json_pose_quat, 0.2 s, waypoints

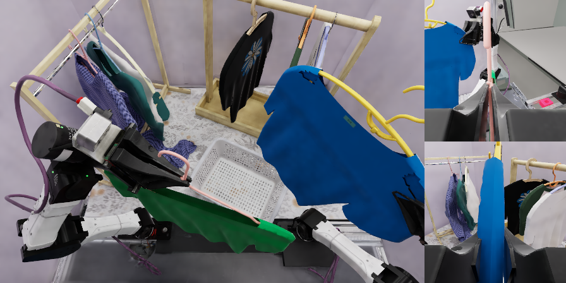R -30 -311 552, 74 57 37, 62 -79 -2, 19. L -30 87 607, -32 -89 31, -94 34 -1, 5. Camera -177 31 961, 52 2 -85, 2 -100 -1
{"right": {"position": [-0.030, -0.311, 0.552], "rotation": [0.275, -0.534, -0.177, -0.780], "gripper": 0.019}, "left": {"position": [-0.030, 0.087, 0.607], "rotation": [0.660, 0.335, -0.483, 0.468], "gripper": 0.005}}

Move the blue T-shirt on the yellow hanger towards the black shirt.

{"right": {"position": [0.003, -0.297, 0.549], "rotation": [0.256, -0.564, -0.190, -0.762], "gripper": 0.000}, "left": {"rotation": [0.660, 0.335, -0.483, 0.467], "gripper": 0.000}}
